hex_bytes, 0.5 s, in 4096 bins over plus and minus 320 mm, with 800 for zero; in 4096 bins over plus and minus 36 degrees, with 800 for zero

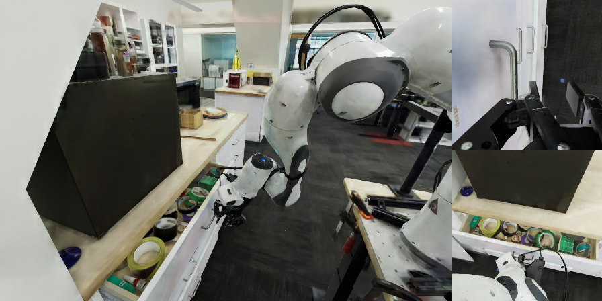R 2 599 533, -35 93 12, 88 37 -31, 37. Camera 469, 1 45 89, 100 -3 0

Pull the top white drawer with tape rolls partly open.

80371785D8427EF801913
